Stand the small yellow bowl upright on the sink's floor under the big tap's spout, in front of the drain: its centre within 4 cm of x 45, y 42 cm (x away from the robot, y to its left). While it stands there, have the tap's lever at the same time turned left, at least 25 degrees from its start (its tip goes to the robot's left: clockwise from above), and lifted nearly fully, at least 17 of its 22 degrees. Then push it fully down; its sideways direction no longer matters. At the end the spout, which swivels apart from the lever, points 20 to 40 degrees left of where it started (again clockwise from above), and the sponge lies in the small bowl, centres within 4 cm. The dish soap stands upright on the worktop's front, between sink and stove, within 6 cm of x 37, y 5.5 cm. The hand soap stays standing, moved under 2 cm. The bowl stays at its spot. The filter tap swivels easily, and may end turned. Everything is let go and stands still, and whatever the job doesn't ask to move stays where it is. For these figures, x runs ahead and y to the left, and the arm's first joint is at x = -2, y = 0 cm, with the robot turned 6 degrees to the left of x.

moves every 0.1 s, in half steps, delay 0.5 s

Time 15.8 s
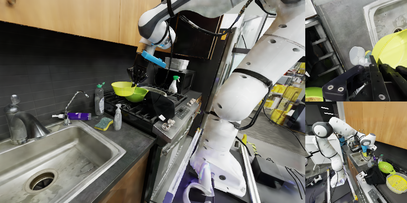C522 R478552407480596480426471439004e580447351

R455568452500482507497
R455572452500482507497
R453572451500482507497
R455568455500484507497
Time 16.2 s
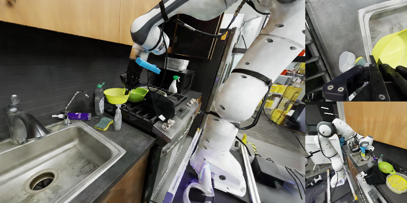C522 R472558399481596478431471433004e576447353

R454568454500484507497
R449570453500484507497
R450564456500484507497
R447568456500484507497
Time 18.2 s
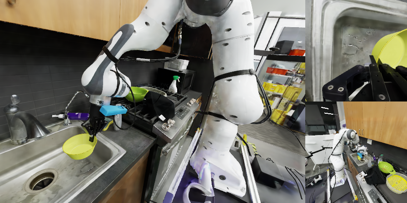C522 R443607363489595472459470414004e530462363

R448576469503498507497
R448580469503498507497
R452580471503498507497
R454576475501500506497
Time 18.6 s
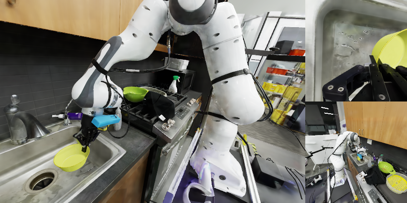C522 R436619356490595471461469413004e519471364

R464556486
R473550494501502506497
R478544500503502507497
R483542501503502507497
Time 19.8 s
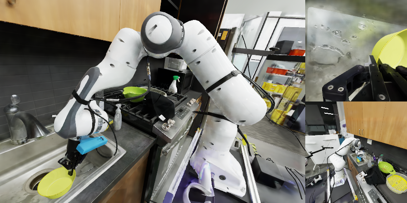C522 R426643347490595470463468413004e504491363

R494508506504498505497
R496506507504498505497
R496504507504498505497
R496502507504498505497
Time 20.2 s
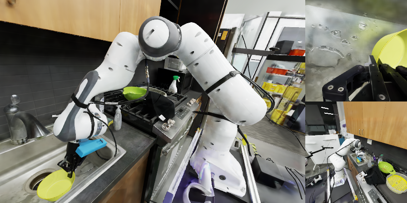C522 R426646347490595470462468413004e503494363

R498502506504498505497
R500502504
hold
hold
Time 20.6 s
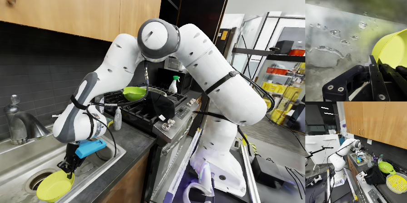C522 R425646347490595470463468413004e502495363

R504498500
R504498500
R504498500
R504498500
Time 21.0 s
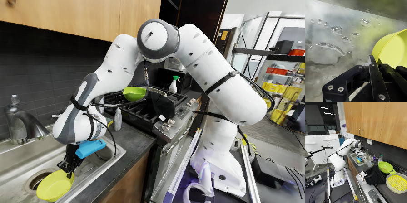C522 R425647347488595471464469412004e502495363

R504498500
R503496499
R502496501
R502496501
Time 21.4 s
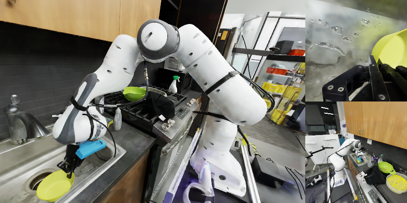C522 R425647347488595471464469412004e502495363

R502496501
R502496501
R502496501
R502496501
R502496501
R500496500
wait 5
R501500498500500500540
R501500498500500500540
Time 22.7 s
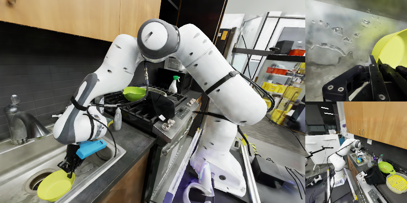C522 R425647347488595471464469412004e502495363

R500498500500500500537
R500498500500502500528
R505460510500502500518
R511424524500500500508
R519392534
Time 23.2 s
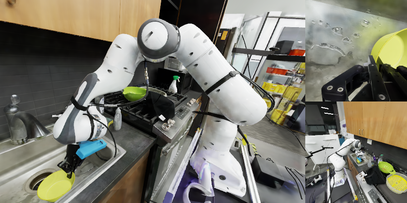C522 R425647347488595472464469412012e502495363

R528372537500500500500
R540364538502500501500
R549366539503500502500
R556370539505500503500
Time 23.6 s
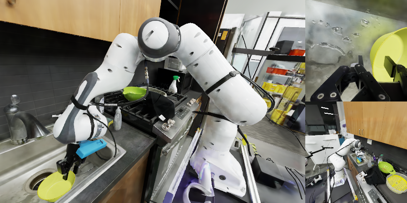C522 R425645348488595472464469412045e503493363

R559374538507500504500
R554374537508500505500
R551374535510500507500
R538370529512498510500
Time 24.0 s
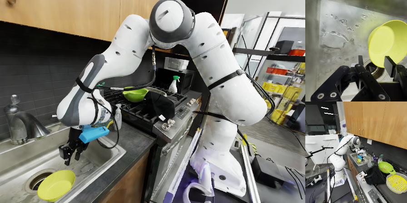C522 R426626355484595475465471411044e512478362

R529368526517498514500
R512368515521500519500
R499368509524500525500
R481372500527500532500
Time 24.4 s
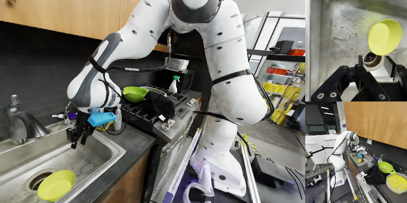C522 R431607361478595480466473410044e526465360

R470376495530500534500
R456382491531502537500
R452398490528502535500
R459426490520502527500
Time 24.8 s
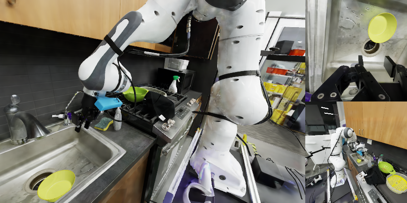C522 R432590364471595486468477408044e538456357

R454444490515502524500
R453458491513502520500
R439458487515504521500
R437460490513504520500
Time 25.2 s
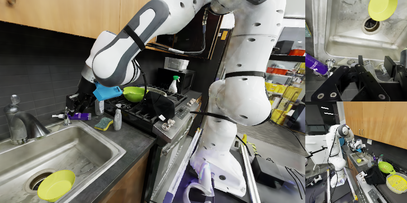C522 R427571364454589501472487405044e550451354

R415462488514504523500
R399466487515506524500
R394478487515506521500
R383490486516506520500
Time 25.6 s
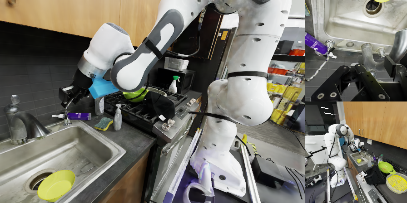C522 R422561362444582509472492404044e553450355

R380498487515506517500
R383502486515506517500
R406506491513504513500
R413508494511504512500
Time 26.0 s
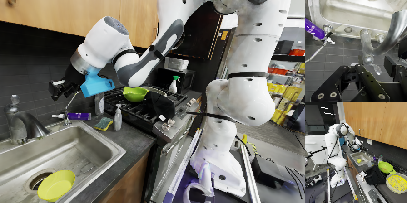C522 R415554360435574515471494404044e551451355

R423506498510504511500
R427506498510502511500
R435506498511502509500
R440508497509502508500
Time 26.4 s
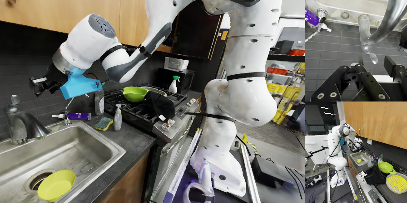C522 R402551357429567521468497405044e543454353

R446508499509502508500
R449508498507500507500
R452510497507500507500
R452510497507500507500
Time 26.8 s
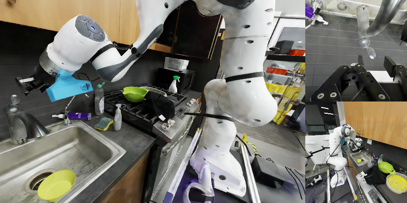C522 R395550356427564524466497406044e538456351

R456510498508500505500
R462512499507500504500
R467512500507500504500
R470512502505500503500
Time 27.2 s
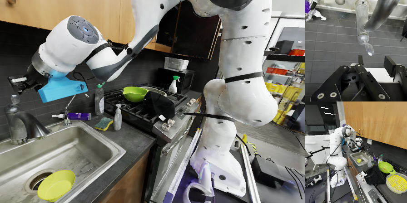C522 R392550355426562526466498406044e536457351

R473512502506500502500
R473512502506500502500
R477512499
R482510498
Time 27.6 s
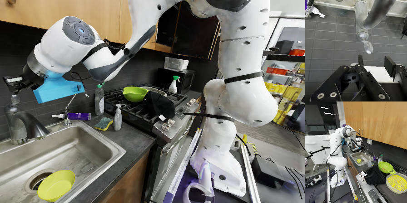C522 R390549355425560527465498406044e534458350

R489504498
hold
hold
R504496500
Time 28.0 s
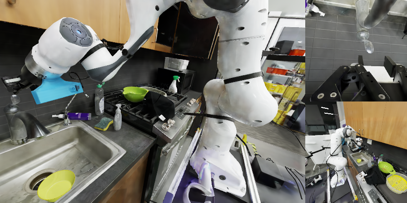C522 R388550355425559528465499406044e533459350

R506498502
R506498502
R508498503
R508498503
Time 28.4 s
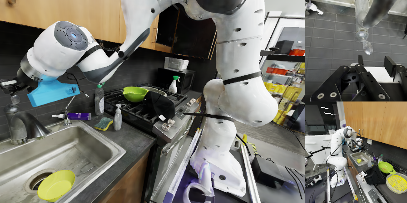C522 R385551355424559528465500406044e531461349

R508498503
R508498503
R506498502
R506498502
R506498502
R506500502
R504500500
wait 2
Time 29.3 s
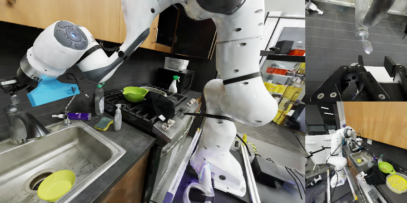C522 R385551355424559528465500406044e531461349

hold
hold
hold
R478518508
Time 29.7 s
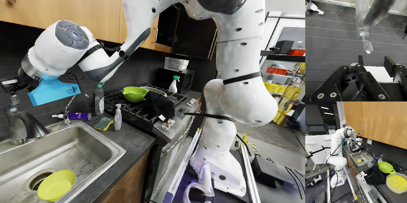C522 R386551355424559528465500406044e531460349

R457536515
R439548520
R426554519
R423554512
R435542501
R441536495496494502500
R447528494495494504500
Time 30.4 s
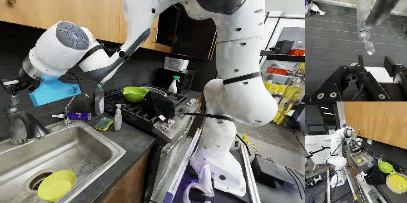C522 R386552357425559529464500407044e530461350

R451526495495494504500
R454524497496494502500
R456524495496494502500
R458524495496494502500
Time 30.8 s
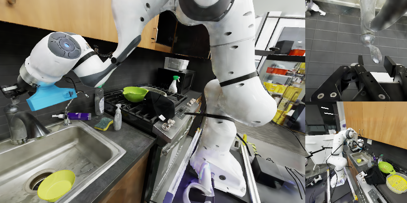C522 R379558360426559531463502407044e523466350

R459524493494494501500
R460526491494494501500
R465522492494494501500
R469518489494494501500
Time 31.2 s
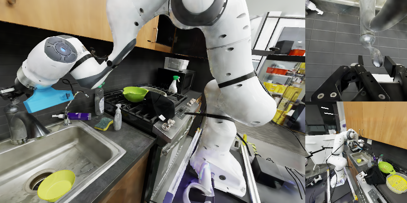C522 R376560361425558531463502407044e520469350

R474514488496496500500
R477512488496496500500
R477512488496496500500
R479512489
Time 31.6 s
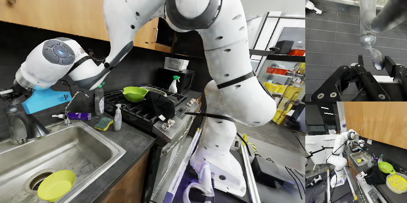C522 R374562362425558531463502407044e518471350

R480512490
R484510495
R491506496
R496502500
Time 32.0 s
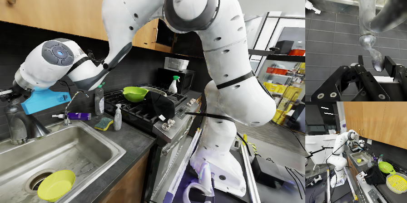C522 R373562362425558530464501407044e517472350

hold
R503496502
R504496500
R504498500
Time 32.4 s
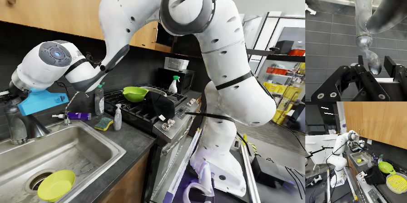C522 R370564361424559528465500406044e515474350

R504498500
R504498500
R504498500
R504498500
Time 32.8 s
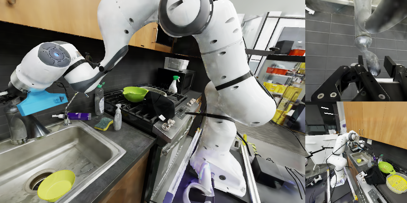C522 R370564361424559528465500406044e515474350

R504498500
R504498500
R504498500
R504498500
R504498500
R504498500
R504498500
R506498499
R506500499500500500460
R506500499500500500460
R503500499500500500460
R501500498502500501470
R499500497502500501476
R499500497502500501476
R499500497500500500476
hold
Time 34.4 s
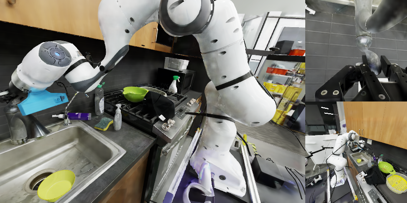C522 R370564361424559528465500406025e515474350

hold
hold
hold
R494500491499514502490
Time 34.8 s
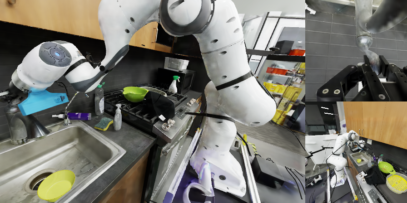C522 R370564361424559528465500406025e515474350

R489500484499528502490
R484500478499542502490
R480500473500548500490
R474500474498548499490
R471500474498548499490
R470500473498548499490
R465500473497550501490
R461500475497550501490
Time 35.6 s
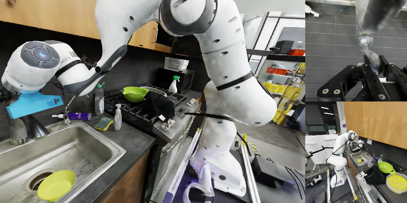C522 R369564359428558538453500412024e515475347

R459500476497550501490
R456502476496550500490
R453502477496550500490
R460502481496536500490
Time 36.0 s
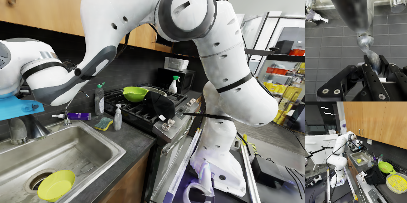C522 R367564356441558557431501427024e511481341

R465502484497522501490
R473502487496510500490
R476502489496504500490
R475492503493500503490
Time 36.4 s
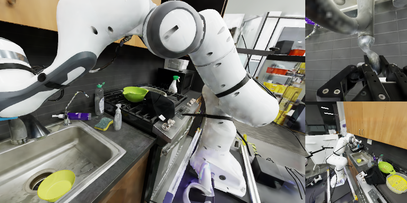C522 R364564355455557568417501444024e506490336

R471480515492498505490
R467470529490498508490
R464460541491498511490
R460456551491496513490
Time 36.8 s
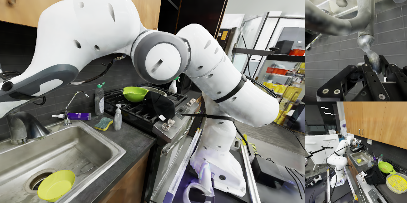C522 R362564354464557574411501455024e501503333

R460456555492496512490
R461460553492494512490
R464470541493494510490
R467476536495494508490
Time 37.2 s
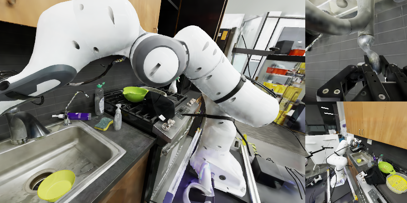C522 R362563354465558574410500456024e500504334

R471480531496492507490
R472480529497492505490
R471480531497492505490
R469480533497492505490
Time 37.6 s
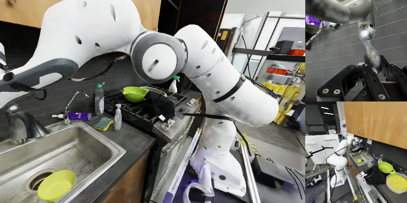C522 R360559360464558573409496458024e500502336

R469480533497492505490
R471482527497492505490
R471482527497492505490
R471482527497492505490
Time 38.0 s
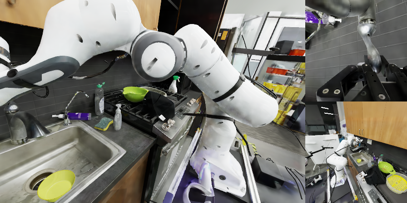C522 R359558362463558573409495458024e500502337

R471482527497492505490
R471482527497492505490
R471482527497492505490
R471482527497492505490
R471482527497492505490
R484496502499492502490
R497508479498492499490
R501512472498492499490
R510530454500492496490
R515542443502494494490
R520550439502494494490
R516542453
R516542465
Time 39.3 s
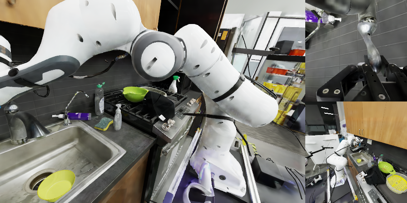C522 R359557363463558573410495458024e500502337

R515542469
R515544469496504500490
R517546470493504500490
R517546470493506500490
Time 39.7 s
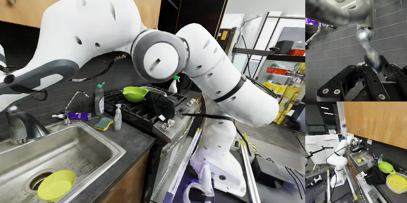C522 R361561356462557573411499455024e501502335

R518546471493506500490
R520550470493506500490
R522554466493506500490
R521558464493506500490
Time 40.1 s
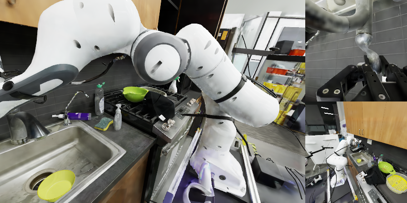C522 R361563354462557573412501453024e501502333

R521558464493506500490
R521558464493506500490
R521558464491506499490
R521558464491506499490
R521558464491506499490
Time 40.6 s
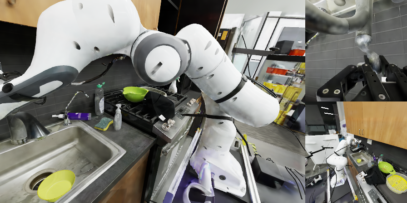C522 R361564353462556573412502453024e501503333

R521558464491506499490
R521558464491506499490
R521558464491506499490
R509530482496502500520
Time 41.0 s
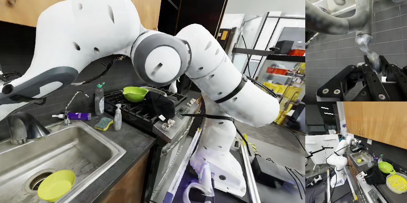C522 R361564353461555574412502453024e501503332

R500500500500500500520
R500500500500500500520
R498498503500500500512
R517472480
R535448456497498498500
R566450468488494492500
R593462493481490485500
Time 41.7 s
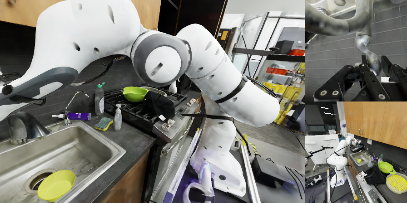C522 R362564352461556574412502453038e501503332

R602482518476488482500
R612500537469484478500
R618514543466480476500
R616518542465480477500
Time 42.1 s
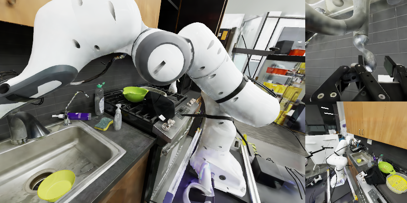C522 R362561348460556573413501451044e503500331

R620518539465478477500
R619518536465478477500
R615514532466480478500
R606526531470478480500
